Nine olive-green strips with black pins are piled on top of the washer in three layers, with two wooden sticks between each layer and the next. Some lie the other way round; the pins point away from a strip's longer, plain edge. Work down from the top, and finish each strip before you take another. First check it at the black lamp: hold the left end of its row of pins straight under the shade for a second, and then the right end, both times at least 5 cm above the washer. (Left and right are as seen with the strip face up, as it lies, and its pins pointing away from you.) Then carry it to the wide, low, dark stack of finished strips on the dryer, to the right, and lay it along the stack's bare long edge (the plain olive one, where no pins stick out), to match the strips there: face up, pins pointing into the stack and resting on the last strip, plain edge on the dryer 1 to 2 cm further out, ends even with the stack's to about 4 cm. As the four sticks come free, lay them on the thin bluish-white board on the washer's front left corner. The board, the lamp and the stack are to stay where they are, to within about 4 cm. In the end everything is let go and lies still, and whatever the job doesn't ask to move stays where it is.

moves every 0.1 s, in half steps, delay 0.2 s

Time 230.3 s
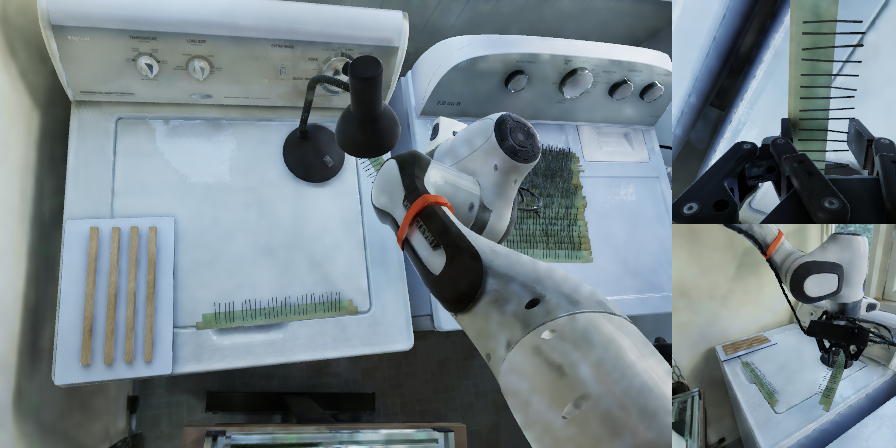C571 R576691313494599509412499453047e558567207

R668534479496606502490
R670538482496608502490
R670540489498608505490
R669540496500608509490
R669542500503610512490
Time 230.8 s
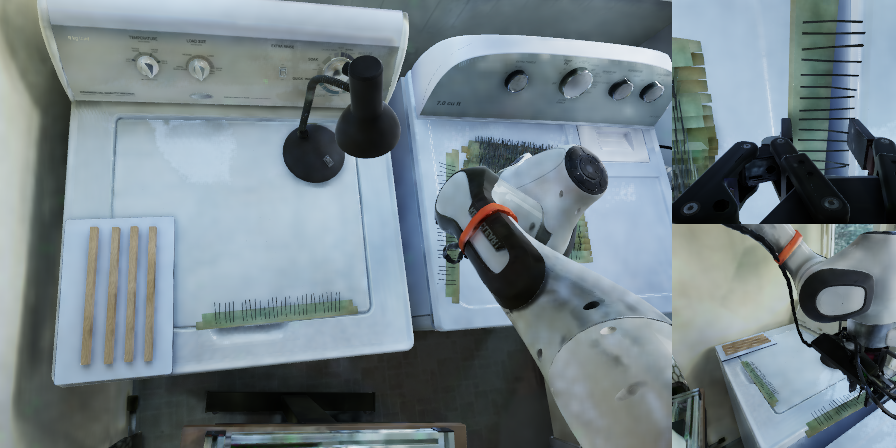C571 R608694304498600507402497518047e563568209

R669542500504610514490
R669542500505610515490
R670542497507610515490
R667540499508606514490
R662540499510602513490
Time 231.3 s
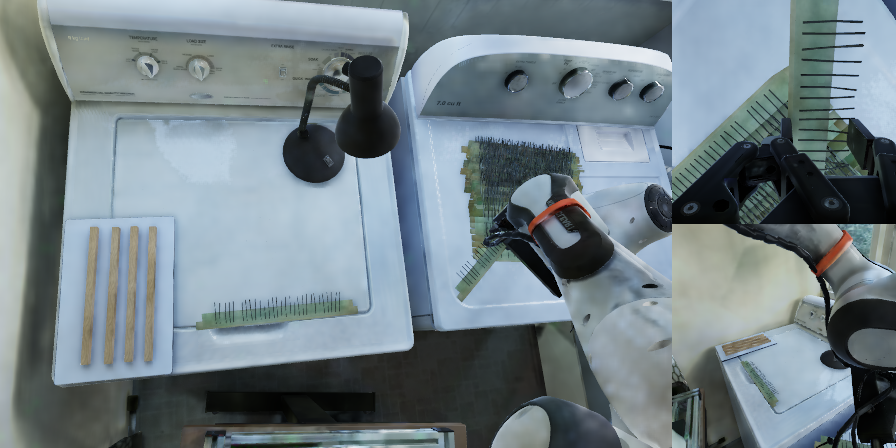C571 R639699298496599511437489577047e571573217

R642536504509588511490
R624534507509578509490
R592528513507558506490
R567524518506542504490
R540518521505526502490
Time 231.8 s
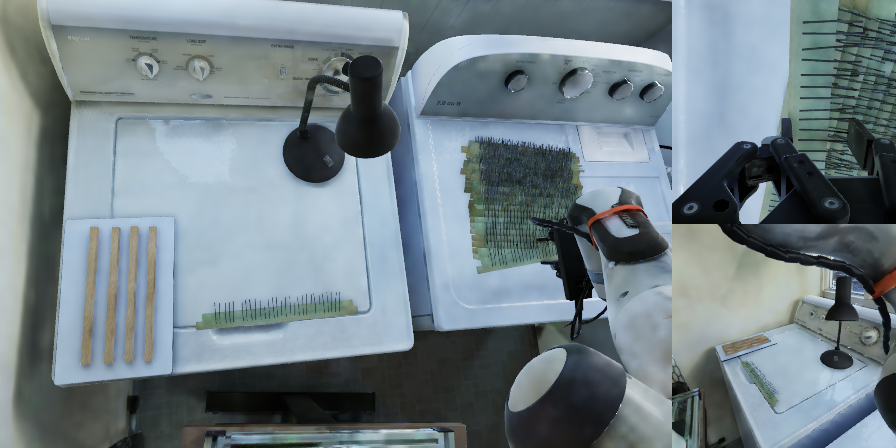C571 R665704294498598519488481598047e579580224

R525514522503514501490
R517510519503508501490
R515510518502506499490
R512510517
R511510515
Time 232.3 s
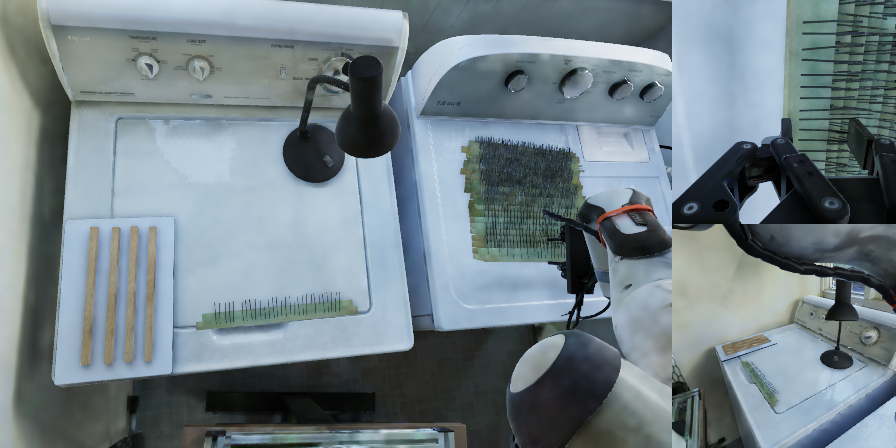C571 R668705294499598520497480598047e582583226

R510510513
R509508509
R502506505
hold
hold
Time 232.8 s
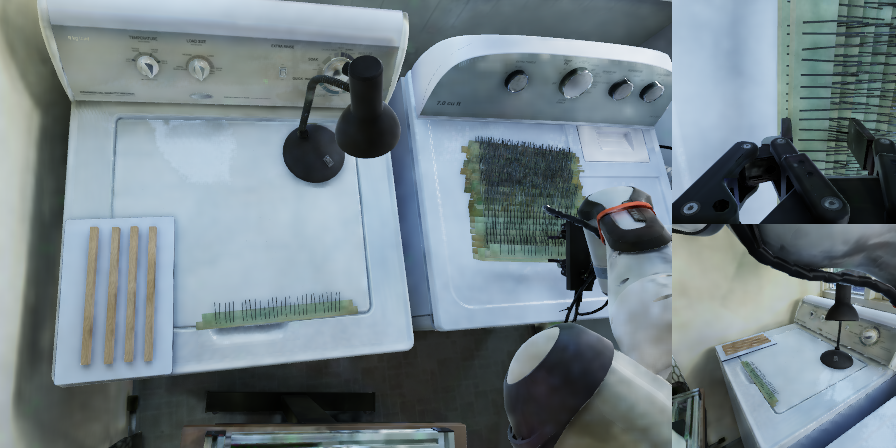C571 R670706296500598520499480598047e582584227

R497496499
R499496498
R499496498
R498498496
R497498499
R497498499
R497498499
R497498499
R497504493
R496510486
R497526479
R497540473
R500548476
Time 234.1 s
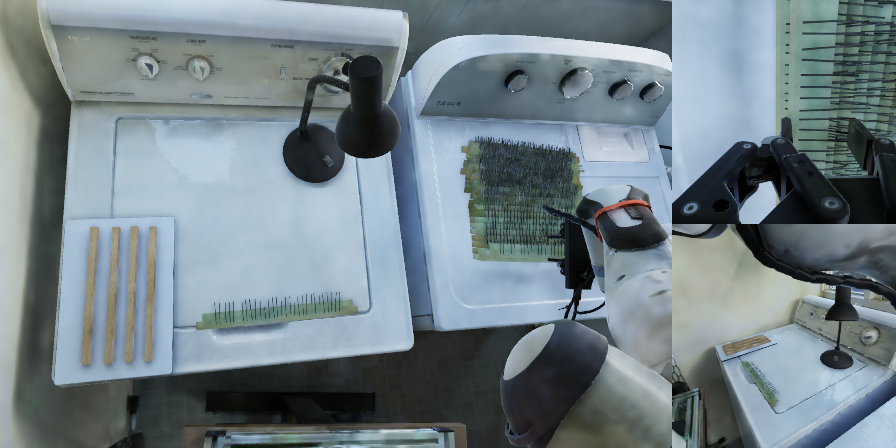C571 R670707296500598520500480598047e582585228

R504552480
R506550489
R506544495503496497490
R507534497503496497490
R508526499503496497490
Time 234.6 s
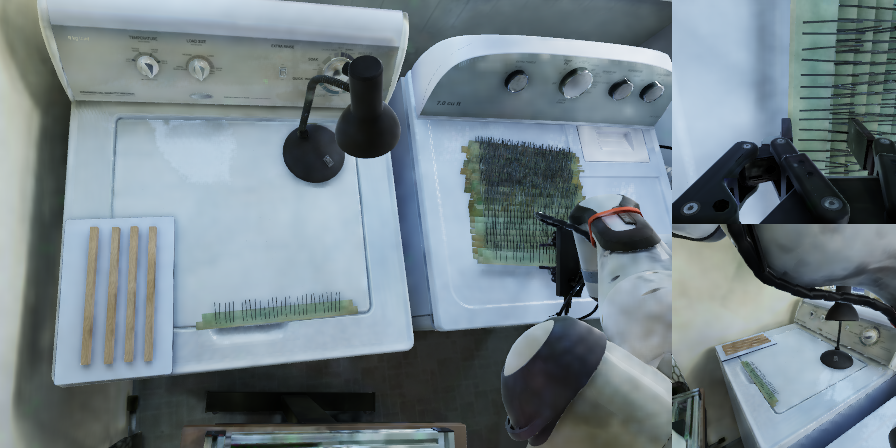C571 R668714293498598520501480598047e583586229

R510518498502496495490
R511512500502496495490
R509510500502496495490
R509510500503496497490
R508510499503496497490
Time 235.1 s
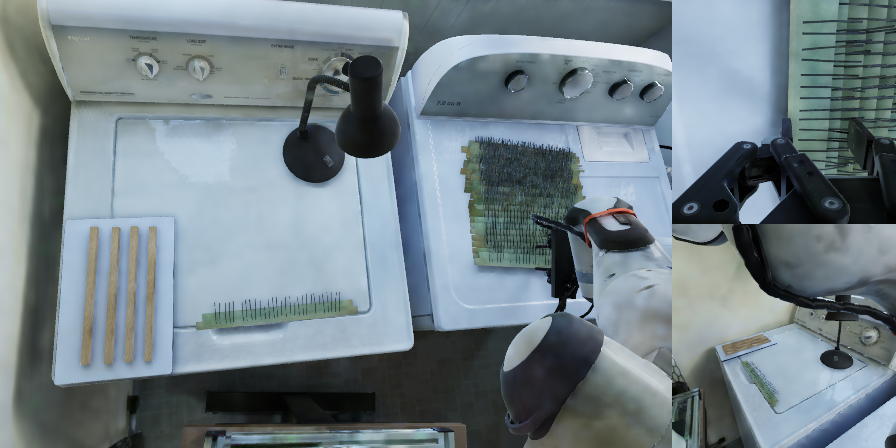C571 R669716293498598520501480598047e584588230

R507510497
R505508498
R502504499
hold
hold
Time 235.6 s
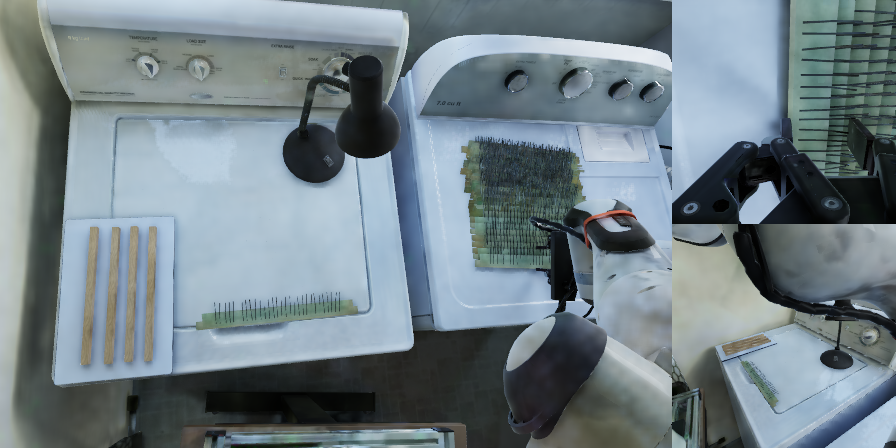C571 R670717292500598521499479598047e585588230

hold
hold
R497498499500500500515
R497498499500500500515
R497498499500500500514
R497498499500500500506
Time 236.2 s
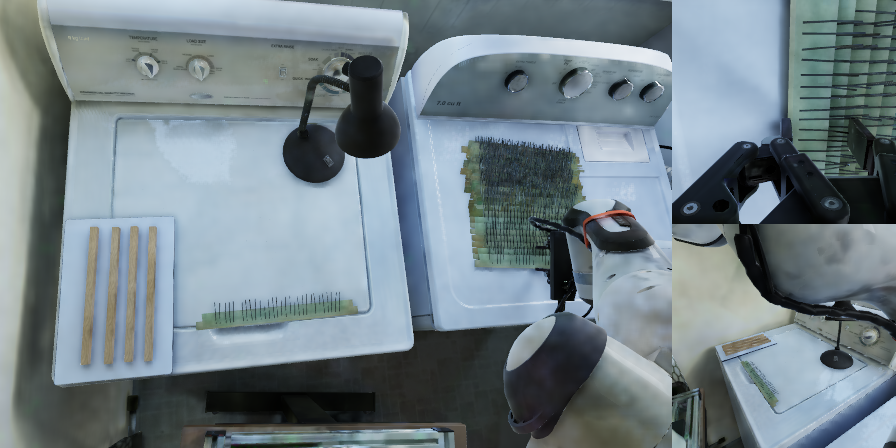C571 R670717293500598521499479598056e585588230

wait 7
R498478501
R498456501
R473418495
R444386484496498502500
R383394470493498503500
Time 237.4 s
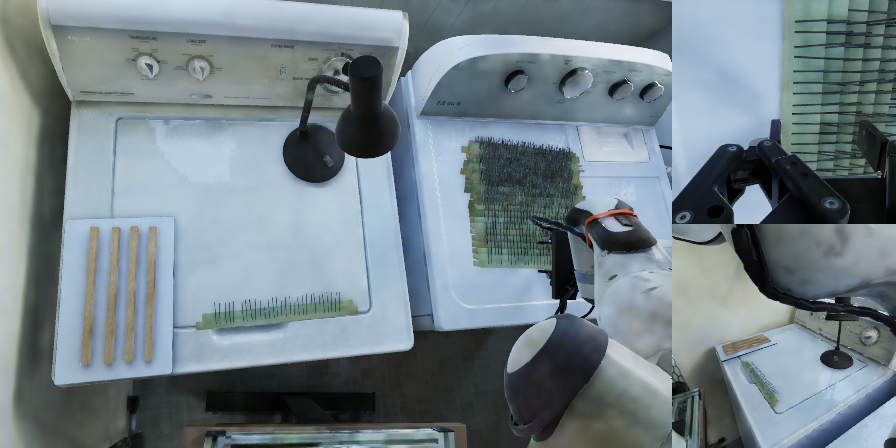C571 R670713294501597522498478597062e582585227

R333410457491500504500
R296444448492500506500
R282470441493500503500
R283486438492500501500
R289492436494502501500
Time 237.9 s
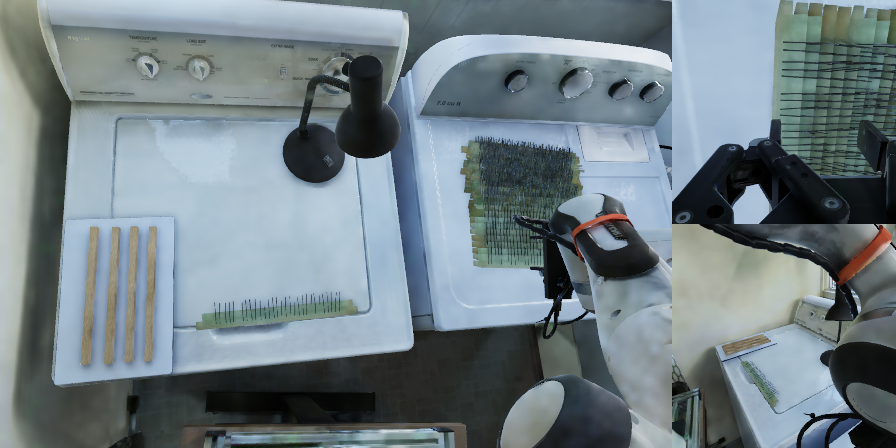C571 R644699291500598519495481598062e571572213

R293492440496502500500
R296490443
R298490447498502501500
R301488450
R305488452497502499500
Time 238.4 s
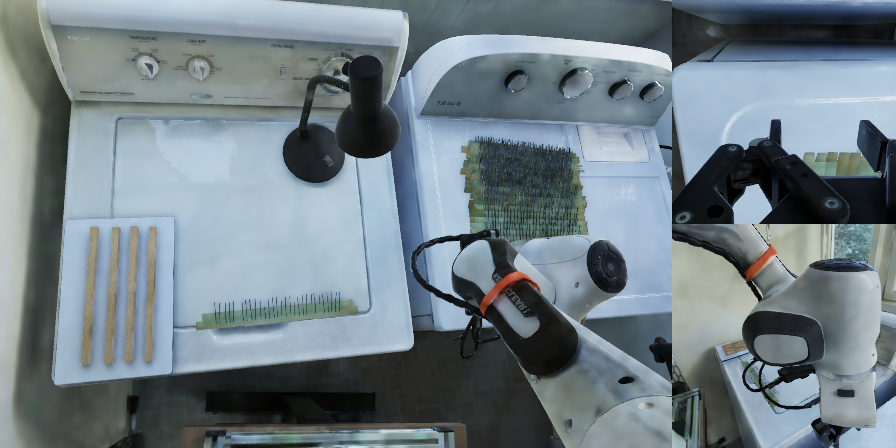C571 R604700282499599514493486599062e563563193

R308490455
R311490456497502497500
R314492457
R316494458497504497500
R316494458497504497500
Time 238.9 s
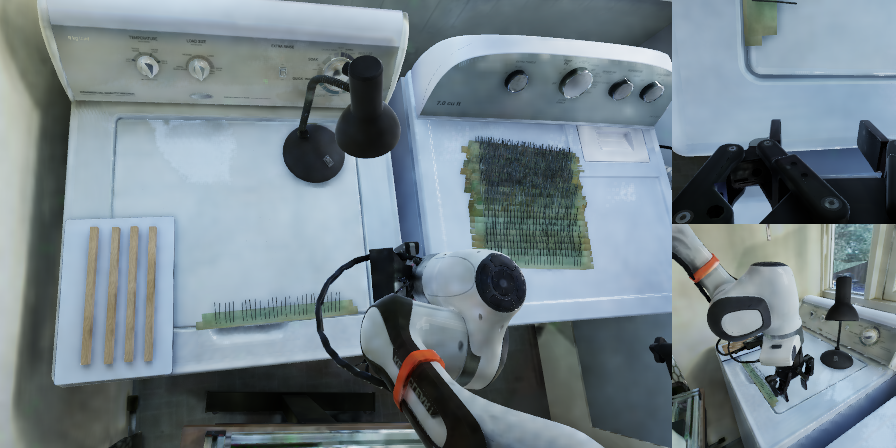C571 R565701273498599512490488599062e558561178

R315496461496504495500
R312496462495504498500
R316496463493504499500
R321498465491506500500
R345498474491506500500
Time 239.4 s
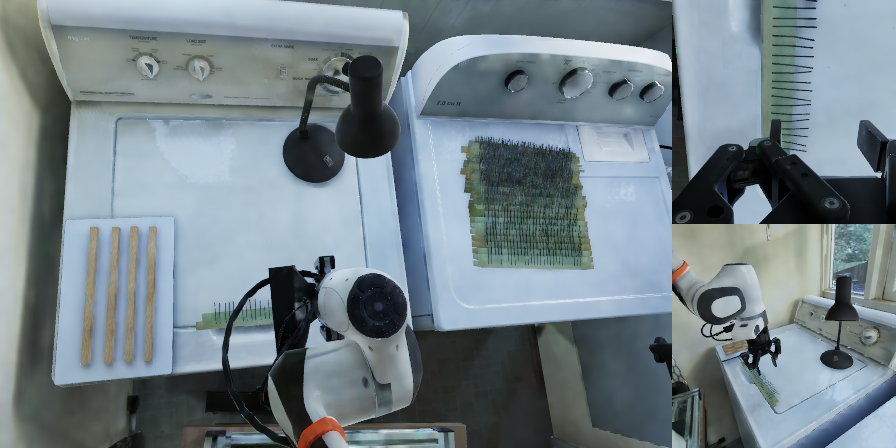C571 R528701265499599511487489599062e553561173

R363498483490506498500
R396502492490508498500
R420504499490508498500
R449504503491508500500
R470504507491508500500
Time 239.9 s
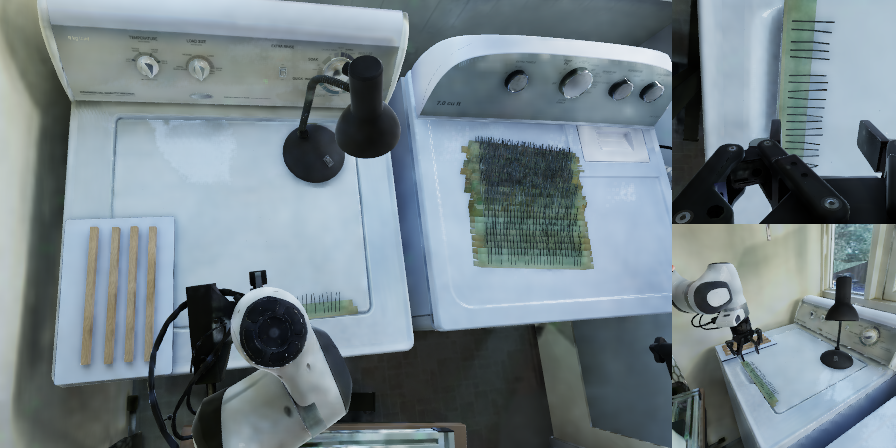C571 R506700260499599511486489598062e550562173

R481502506491508500500
R484502507493508499500
R485500507493508499500
R485500507493506499500
R487500506493506499500
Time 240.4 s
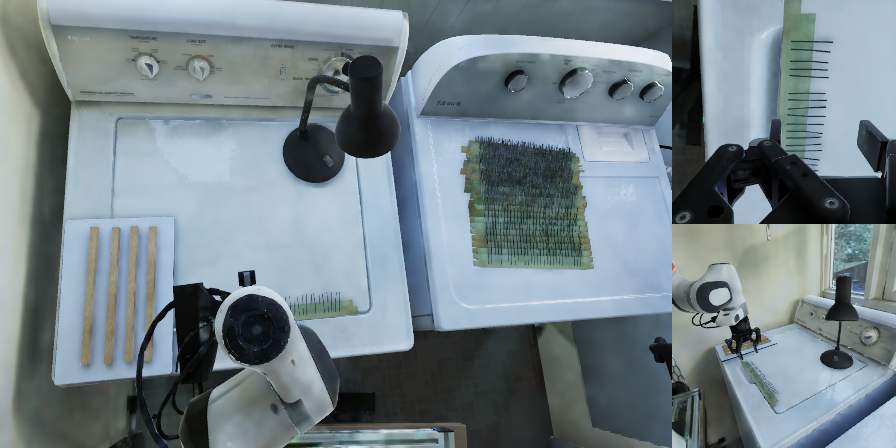C571 R503701260499600510487490599062e548562176

R489500505
R495502502
hold
hold
hold
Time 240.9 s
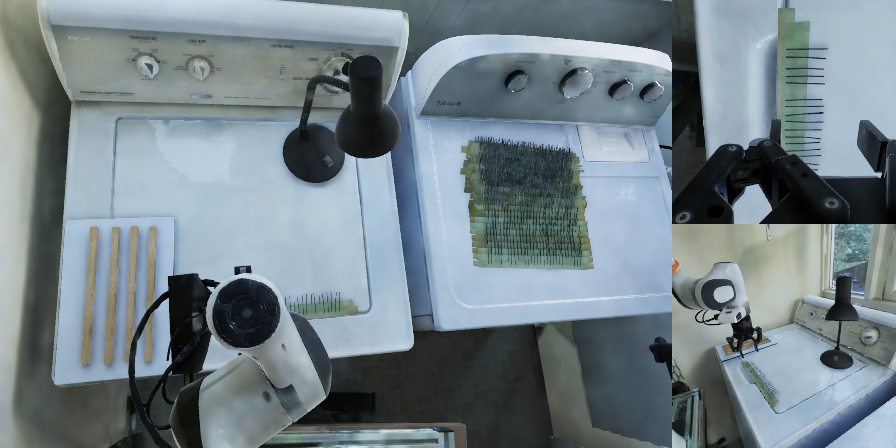C571 R501701261500600506490494599062e547562179

R502498499
R502498499
R502498499
R502498499
R504498498
R504498498
R504498498
R517504499
R533510500
R562524501
R587538502
R592550504
R588558506504494500500
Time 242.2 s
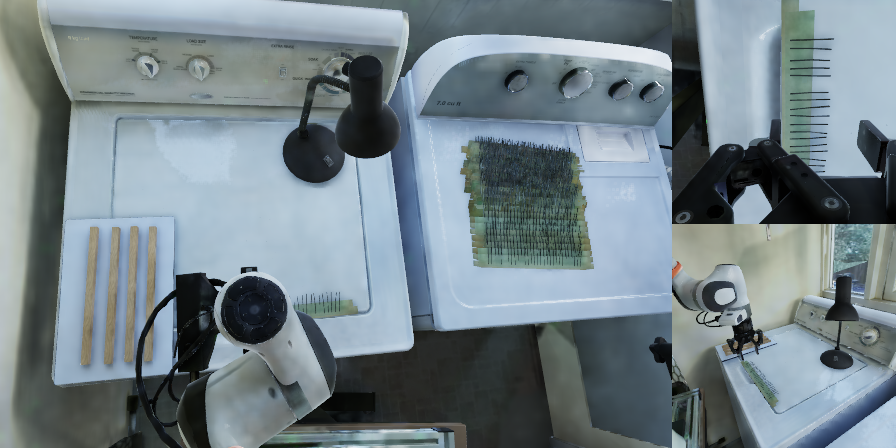C571 R506704260500600504492496600062e548562180

R567564507504494500500
R545570508504492498500
R526566508502492499500
R514562507502494499500
R506548508
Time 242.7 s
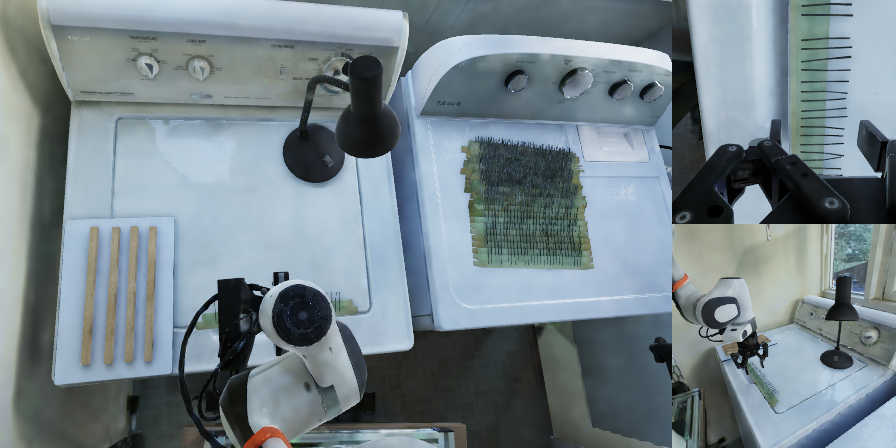C571 R518713260500600506492494600062e548562186

R503538507
R500524509
R498516510
R498510510
R499508512
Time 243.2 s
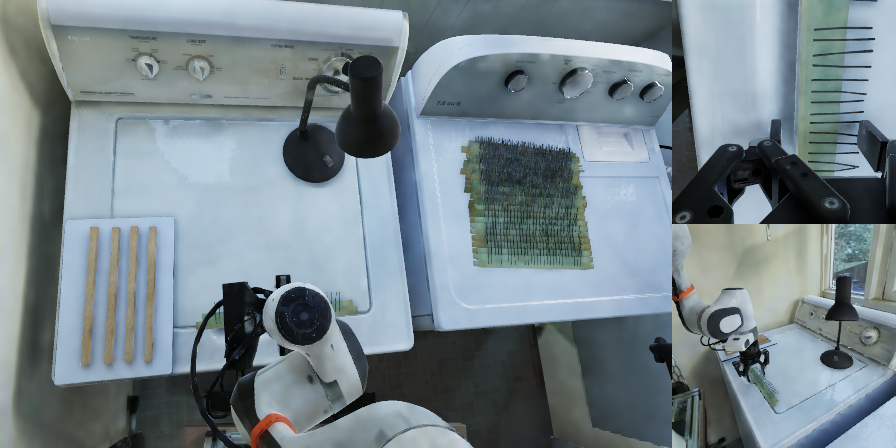C571 R519719260501600505491495599062e546563193

R499508512
R499508512
R498508510503498501476
R498506505501498502476
R497504503501500502479
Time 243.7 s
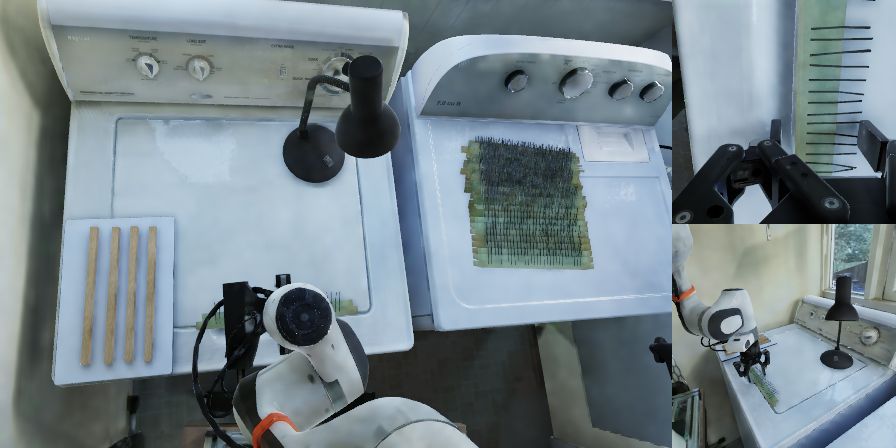C571 R519719261500600506490494599058e546563194

R499504498498500501489
R498504496498498501491
R498504496498498501491
R498504496498498501491
R498504496
R498504496
R498504496
R498504496
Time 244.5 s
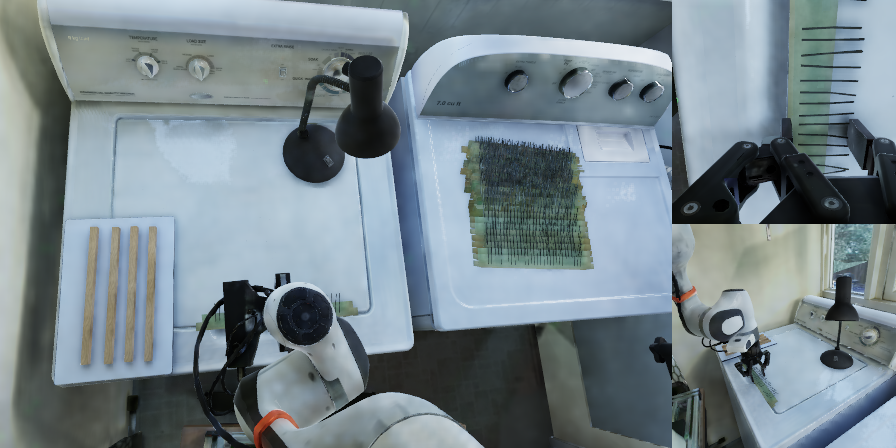C571 R519719261500600507490493599047e546563195

R498504496
R498504496
R500504496
R500504496
R500504496
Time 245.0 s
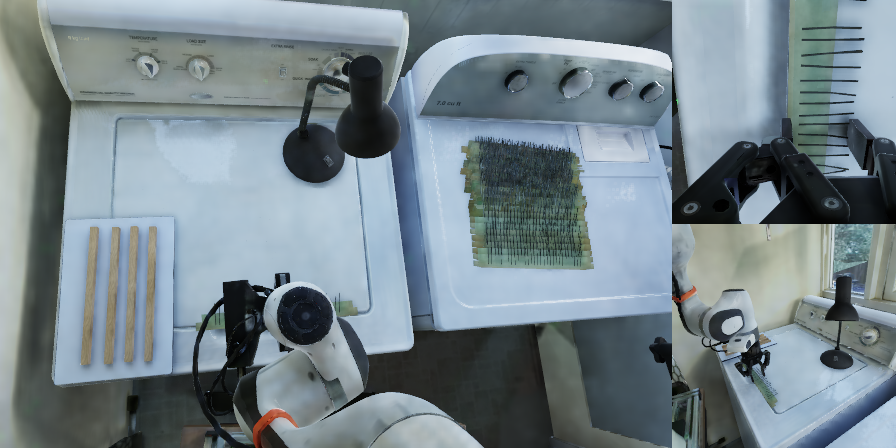C571 R519719261500600507490493599047e546563195

R500504496
R500504496
R500504496
R500504496
R500504496
R500504496
R500504496
R500504496
R500486496
R500470496
R513428505498504501490
R525386513499508503490
R563362542500520509490
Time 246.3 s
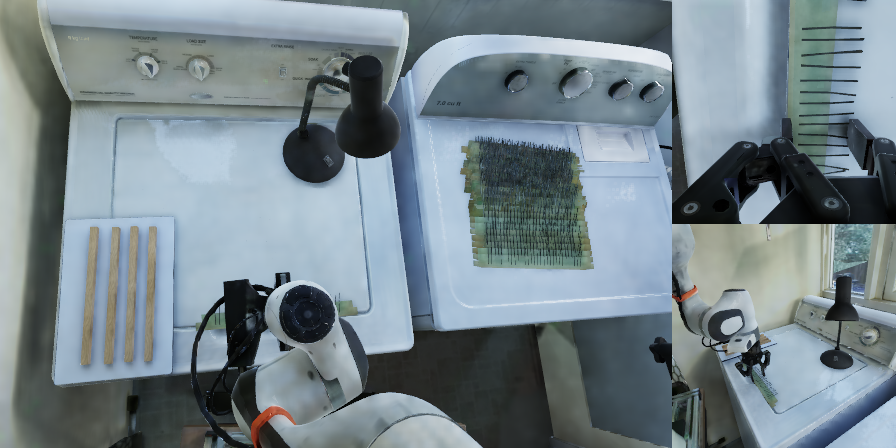C571 R519719261499600506490494599047e547563194

R597354564500528515490
R626372579499538522490
R641396588499542527490
R644420595499544527490
R640436601499544527490
